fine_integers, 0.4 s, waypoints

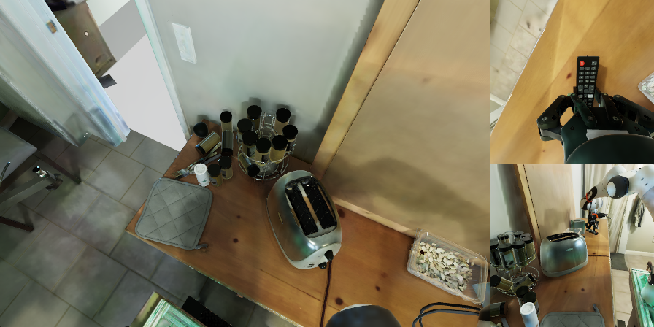R 434 -589 34, -3 -2 -100, 75 66 -4, 44. Camera 197 7 853, 41 25 -88, 51 -86 0
43411,-58924,3354,-12940,-28416,490,4411

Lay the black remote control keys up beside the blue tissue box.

43688,-59758,1907,-12937,-28364,674,469
